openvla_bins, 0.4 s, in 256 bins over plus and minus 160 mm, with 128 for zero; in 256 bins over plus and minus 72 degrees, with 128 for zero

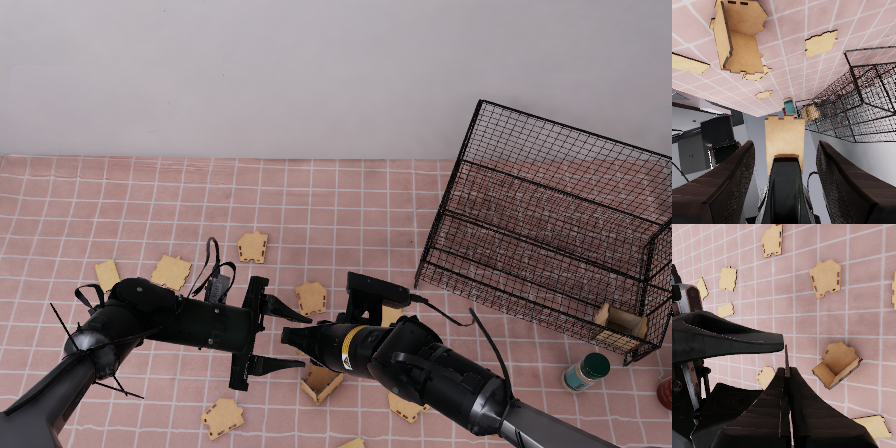R -30 156 789, -46 13 88, 87 26 42, 2. L -52 156 798, 86 25 45, 16 -96 22, 49. Camera 939, 1 -47 -88

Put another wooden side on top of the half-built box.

114 137 167 99 166 141 0 100 91 173 156 118 170 179
